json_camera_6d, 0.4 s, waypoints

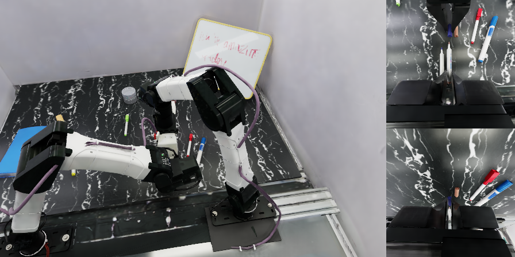R -93 59 923, 1 61 79, 100 -8 6, 11. L -82 149 832, -8 -13 99, 99 -7 8, 11. Camera 765, 0 -67 -75
{"right": {"position": [-0.093, 0.059, 0.923], "rotation": [-0.100, -0.787, 0.609, 0.995, -0.083, 0.055], "gripper": 0.011}, "left": {"position": [-0.082, 0.149, 0.832], "rotation": [-0.058, -0.989, -0.134, 0.995, -0.068, 0.076], "gripper": 0.011}}

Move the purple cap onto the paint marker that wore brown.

{"right": {"position": [-0.093, 0.062, 0.920], "rotation": [-0.101, -0.787, 0.609, 0.995, -0.084, 0.057], "gripper": 0.000}, "left": {"position": [-0.080, 0.151, 0.833], "rotation": [-0.058, -0.990, -0.132, 0.995, -0.068, 0.076], "gripper": 0.000}}
